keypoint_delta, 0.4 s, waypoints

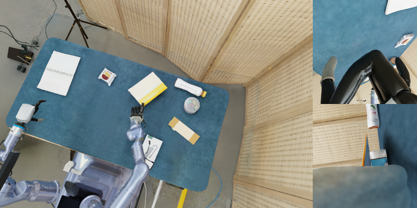R -84 1292 334, 51 1 86, -12 99 6, 7, tips -9 101 104, -29 109 135, -29 80 83, -46 75 78, -61 73 66. L -683 1239 273, 62 76 22, 23 -43 87, 105, tips 19 66 138, 31 158 141, 31 75 86, 43 76 68, 56 77 54. Camera 1385, 0 97 25, 100 0 0

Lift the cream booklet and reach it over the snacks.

R484490392497517502499503498t500500500i500500500
